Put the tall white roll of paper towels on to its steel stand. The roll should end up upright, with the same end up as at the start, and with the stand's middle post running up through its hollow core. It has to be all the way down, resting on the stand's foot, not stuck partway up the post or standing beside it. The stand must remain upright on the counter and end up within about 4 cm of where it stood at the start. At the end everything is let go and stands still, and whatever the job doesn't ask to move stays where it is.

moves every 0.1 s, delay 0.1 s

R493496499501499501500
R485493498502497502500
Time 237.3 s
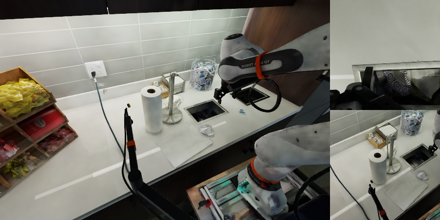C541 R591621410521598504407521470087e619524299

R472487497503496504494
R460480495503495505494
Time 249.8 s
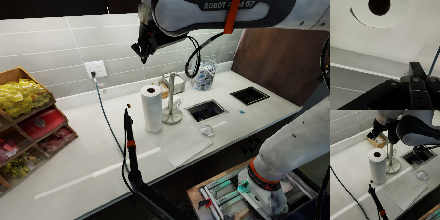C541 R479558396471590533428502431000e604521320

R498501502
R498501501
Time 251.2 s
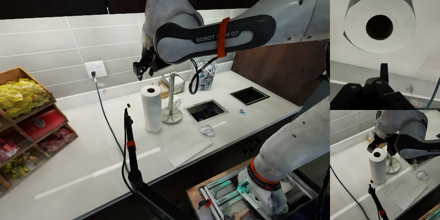C541 R479578397471590532427501431059e604521320

R503512499
R503509499
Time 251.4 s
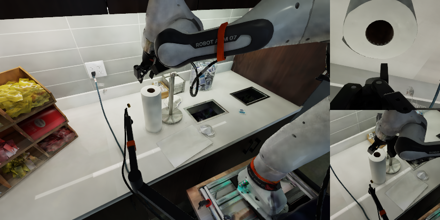C541 R479581397471590531427500431059e604521320

R502508499
R502508499
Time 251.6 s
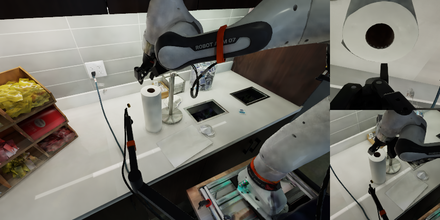C541 R479582397471590531427500431059e604521320

R502508499499501500500
R502508499
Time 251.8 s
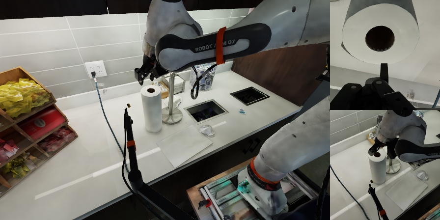C541 R479584397471590531427500432059e604521320

R502505499
R501502499
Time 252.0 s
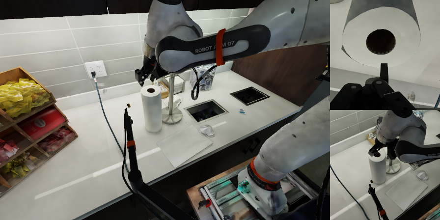C541 R480585397471591531427500432059e604521320

hold
hold
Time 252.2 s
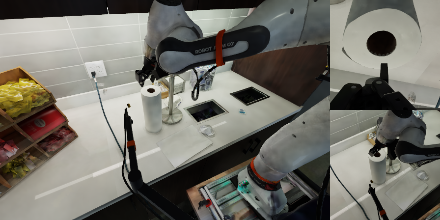C541 R480586397471591531427500432059e604521320

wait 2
R497507501
R495514503
R493525506
R491531508
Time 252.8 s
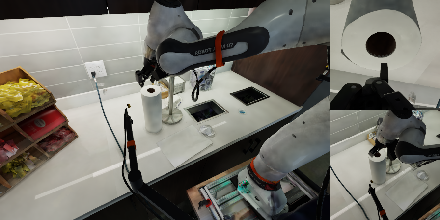C541 R479587398471591531426499432059e604521321

R491528509
R492525508
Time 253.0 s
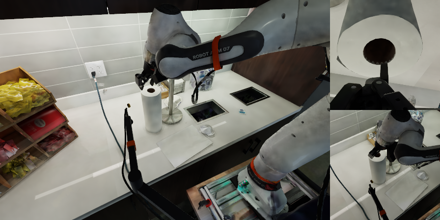C541 R479592398470591529426498432059e603521322

R494521508
R496517506503499498500
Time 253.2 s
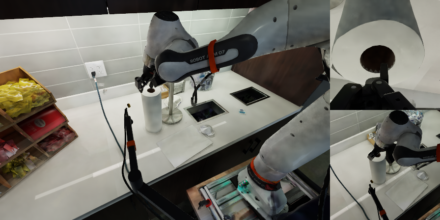C541 R477596399470591528426497432059e601521324

R498514505503499498500
R499511505503500498500
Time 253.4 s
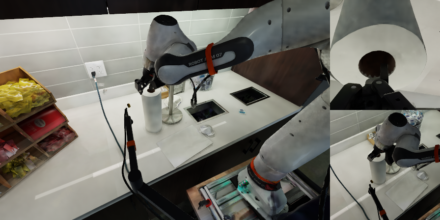C541 R477598399470591528427497432059e601521325

R499510505504500499500
R499508505504500499500
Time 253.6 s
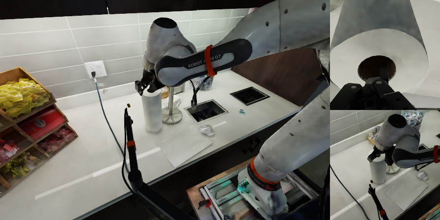C541 R477600399470591528426496432059e600521326

R499509504503499498500
R499509504503499498500
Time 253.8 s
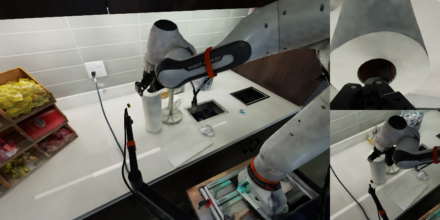C541 R477601399470591528426496432059e600521326

R499508505503499498500
R499506505503499498492
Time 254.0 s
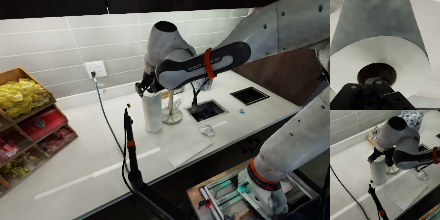C541 R477602399470591528426496432059e600521326

R499504505503500499492
R499502505504500499493
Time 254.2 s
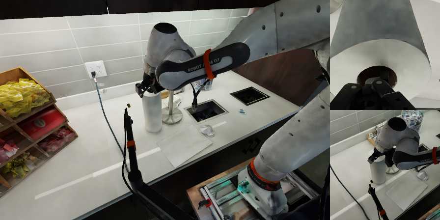C541 R477603399470591528427496432055e600521326

R499501505504500499500
R499501505504499498500
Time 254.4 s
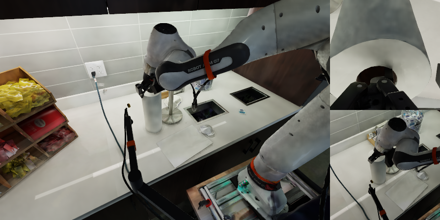C541 R477603399469591528426496432051e600521326

R500501504503499498500
R499501504
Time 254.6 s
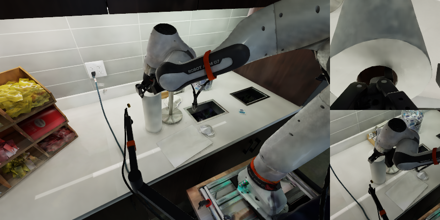C541 R477603399470591529427498432051e600521326

R500501504
R500500504
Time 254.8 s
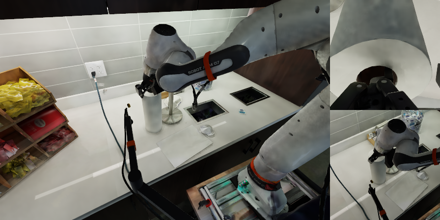C541 R477603399470591530427499432051e600521326

R499499502
R498498501500500500460
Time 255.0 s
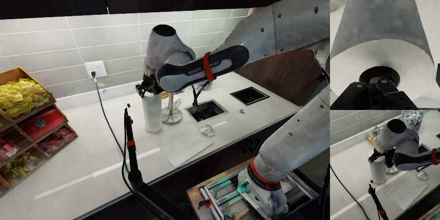C541 R477604400471591530427499432051e599521327

R498498500500500500460
R498498500500500500460
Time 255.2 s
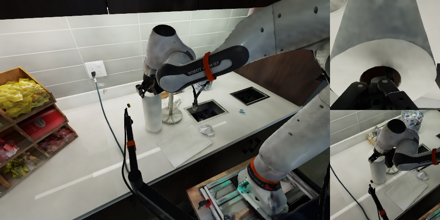C541 R477604400471591531427500432042e599521327

R499499500500500500466
R499499500500500500473
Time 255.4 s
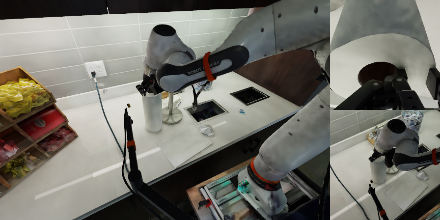C541 R477603400471591531427500432027e599521327

R499499500500500500473
R499499500500500500473
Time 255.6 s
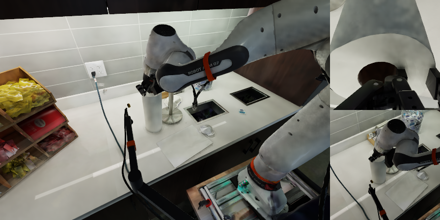C541 R477603400471591531427500432027e599521327

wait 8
R500493499
R500487499
R500474499
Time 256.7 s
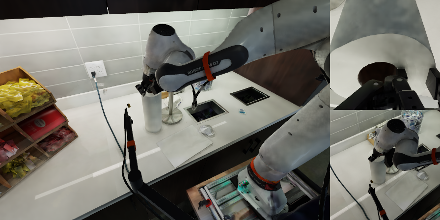C541 R476603400471591531427499432027e599521327

R501463498
R501448497
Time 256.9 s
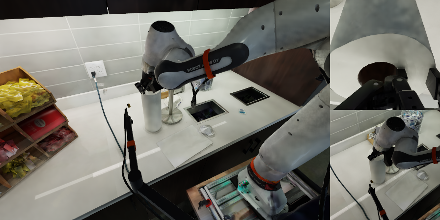C541 R476600401471590531426500432027e599521327

R502437495
R503427493
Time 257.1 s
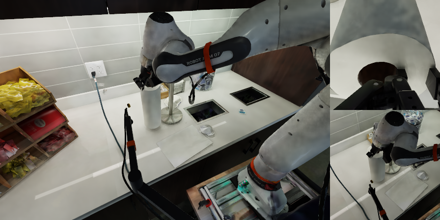C541 R475593402472590532426500433027e599521327

R503423491
R503421490498497501490
